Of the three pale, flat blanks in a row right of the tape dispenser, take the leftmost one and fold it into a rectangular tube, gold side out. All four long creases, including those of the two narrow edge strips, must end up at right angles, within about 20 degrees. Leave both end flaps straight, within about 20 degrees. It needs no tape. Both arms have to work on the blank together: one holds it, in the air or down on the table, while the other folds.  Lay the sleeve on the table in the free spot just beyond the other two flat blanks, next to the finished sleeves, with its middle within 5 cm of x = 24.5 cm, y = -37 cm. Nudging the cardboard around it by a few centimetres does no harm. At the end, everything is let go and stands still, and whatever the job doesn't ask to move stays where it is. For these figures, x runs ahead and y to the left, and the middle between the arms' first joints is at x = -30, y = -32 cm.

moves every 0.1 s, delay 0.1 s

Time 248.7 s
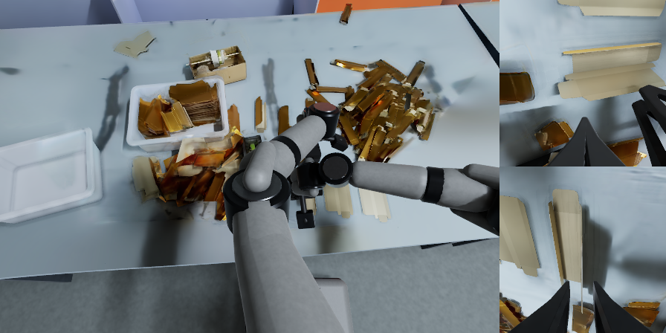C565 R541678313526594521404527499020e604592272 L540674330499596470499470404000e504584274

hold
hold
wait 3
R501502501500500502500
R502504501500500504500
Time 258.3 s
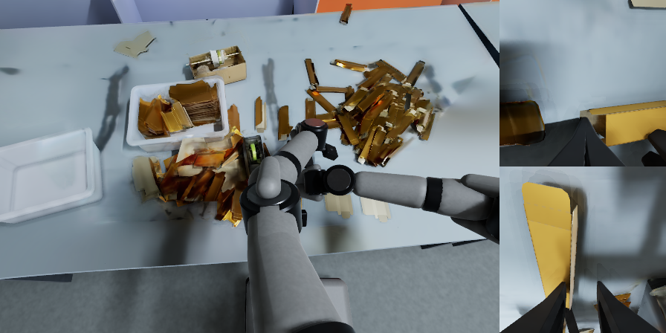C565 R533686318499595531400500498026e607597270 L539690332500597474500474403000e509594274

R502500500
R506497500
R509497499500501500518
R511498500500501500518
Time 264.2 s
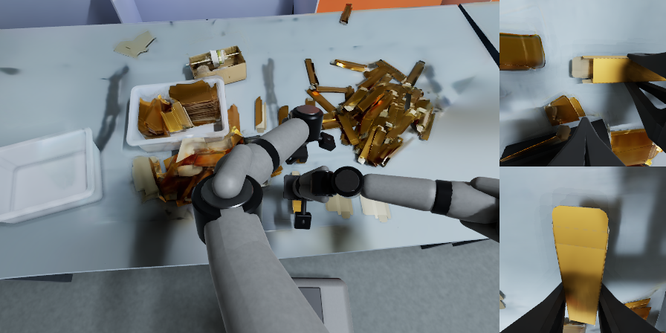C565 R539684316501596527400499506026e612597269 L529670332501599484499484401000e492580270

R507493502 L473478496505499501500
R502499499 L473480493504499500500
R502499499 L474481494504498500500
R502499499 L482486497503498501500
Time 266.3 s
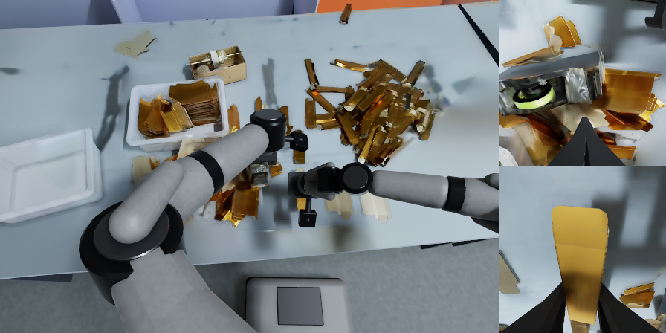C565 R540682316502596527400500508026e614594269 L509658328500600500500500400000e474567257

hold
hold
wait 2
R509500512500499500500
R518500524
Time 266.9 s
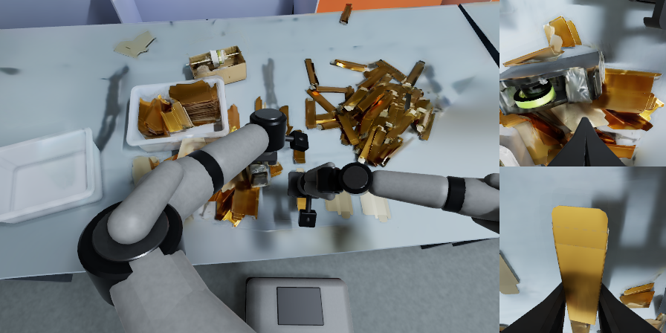C565 R540682316501596527400500506026e615594269 L509657328500600501500501400000e474566257

R521499529501499500500
R524500529
R522500528
R520499528501498500500
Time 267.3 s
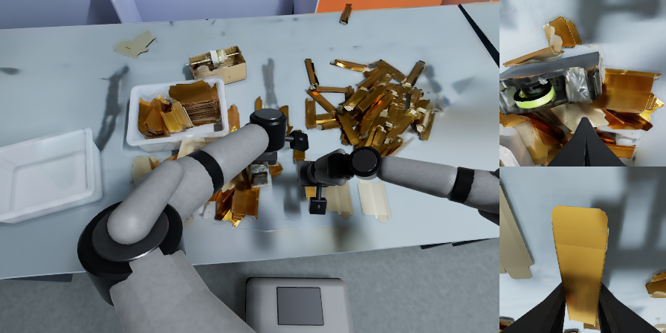C565 R550682327501596526400500506026e615592269 L509657328500600501500501400000e474566257

R519499528
R519500528
R517499526501498500500
R518499526
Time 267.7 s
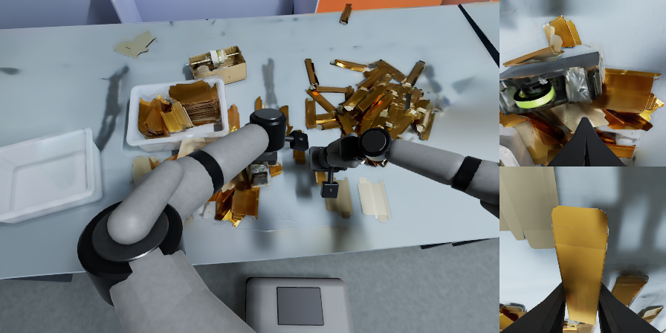C565 R559682338501596527400500504026e613591271 L509657328500600501500501400000e474566257

R517499526500497501500
R517499524
R510500513
R503507508
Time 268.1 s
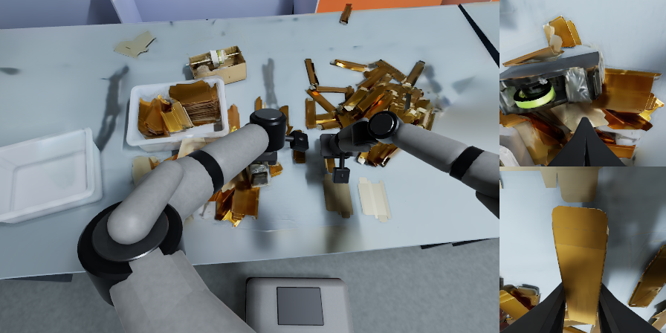C565 R567681347501596527400500503026e608591272 L509657327500600500500500400000e474566257

R502512509
R503514508
R502515502
R500512501
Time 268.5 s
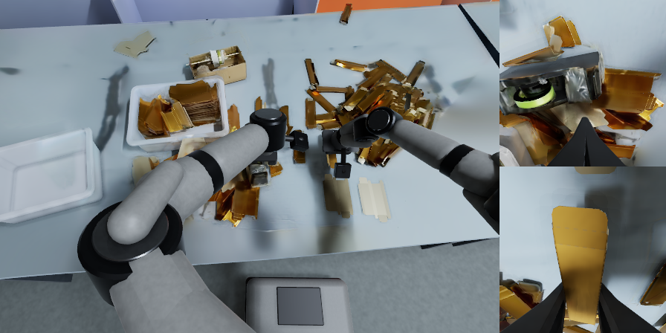C565 R568684351501596528400500503026e603592273 L509657327500600500500500400000e474566257

R499509501
R500509499
R499510497
R499510496
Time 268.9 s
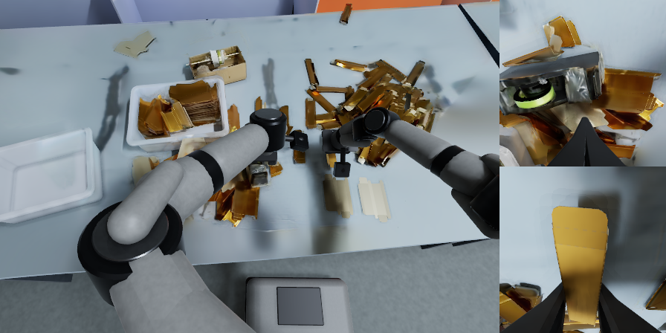C565 R569686353500596529400500502026e599593274 L509657327500600500500500400000e474566257

R500509496
R499509497
R500508497
R499507495
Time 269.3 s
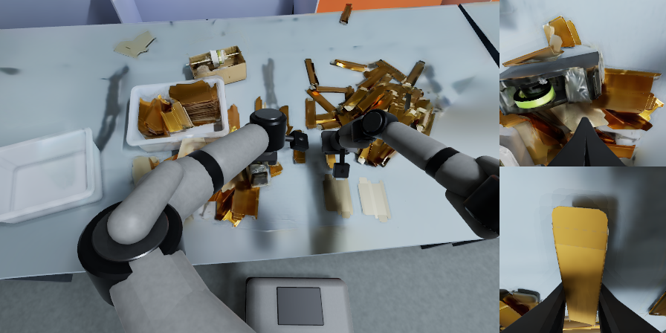C565 R569688353500596529400500502026e598594274 L509657327500600500500500400000e474566257

R499506495
R499505496
R499504496
R499504496
R500504497
R500503498
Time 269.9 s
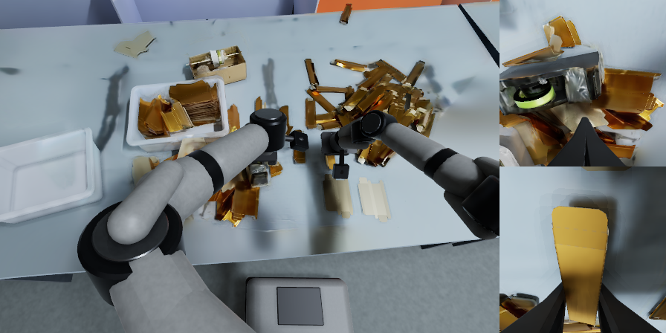C565 R568689352500596528400499502026e598594274 L509657327500600500500500400000e474566257

R500502498
hold
hold
hold
R500500500500500500516
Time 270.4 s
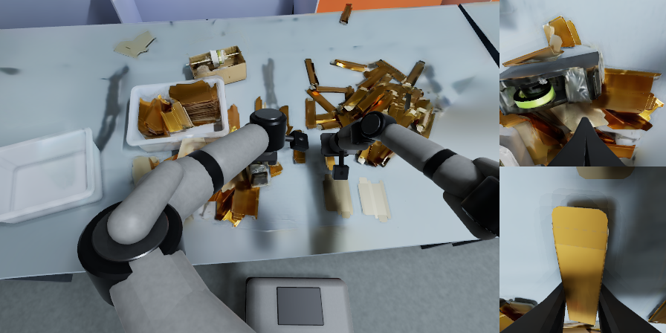C565 R568689352500596528400499502026e598595274 L509657327500600500500500400000e474566257

R500500500500500500516
R500500500500500500510
hold
hold
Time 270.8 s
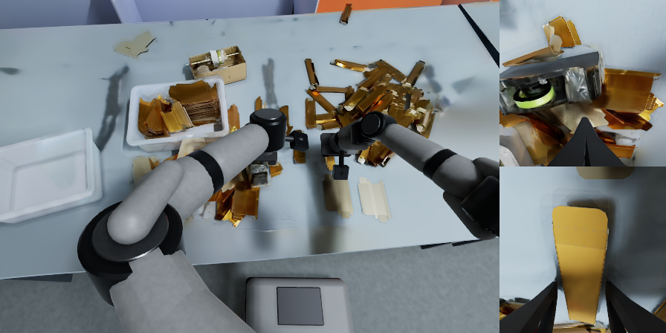C565 R568689352500596528400499502041e599594274 L509657327500600500500500400000e474566257

hold
R500492500
R500483499
R503469496
R504459493
R507458489
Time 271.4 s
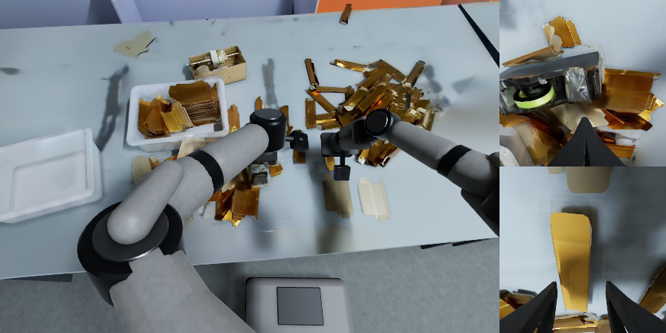C565 R566681347498597526400498500041e606589273 L509657327500600500500500400000e474566257

R509460489
R508476495
R505490502
R503498502
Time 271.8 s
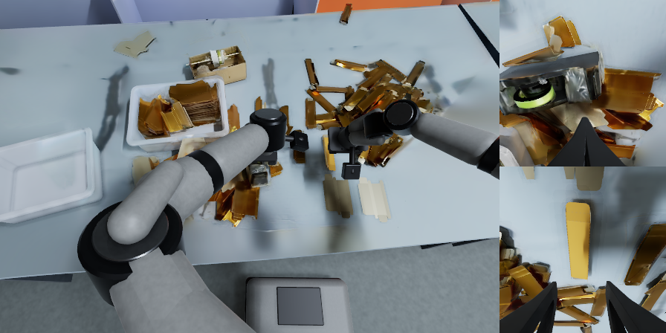C565 R568670344499596527400499501041e615582271 L509657327500600500500500400000e474566257

R501499500
R501500500
hold
hold
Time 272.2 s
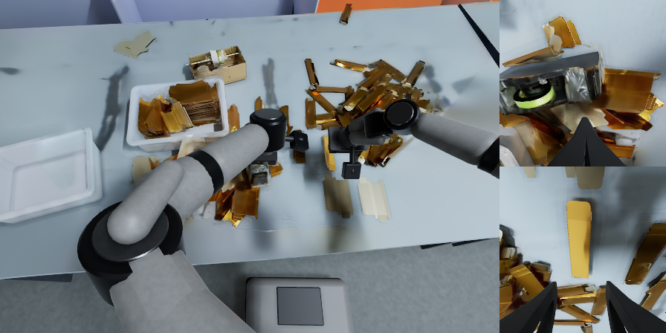C565 R568670344499596527400499501041e615582271 L509657327500600500500500400000e474566257

hold
hold
hold
hold
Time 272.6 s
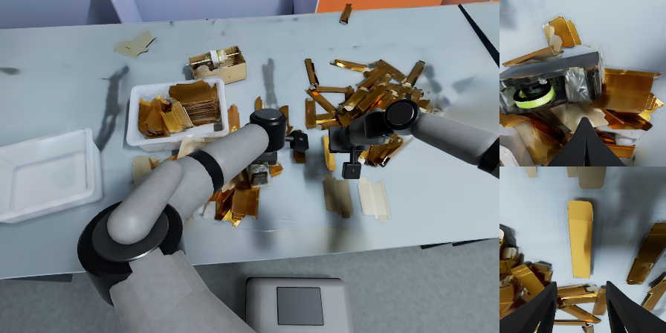C565 R568670344500596527400499501041e615582271 L509657327500600500500500400000e474566257

hold
hold
hold
hold
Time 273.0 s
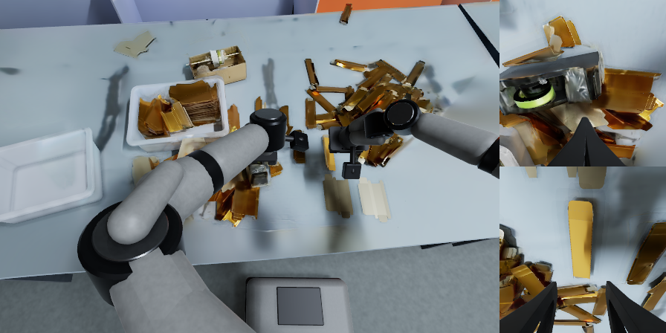C565 R568670344500596527400499502041e615582271 L509657327500600500500500400000e474566257

done
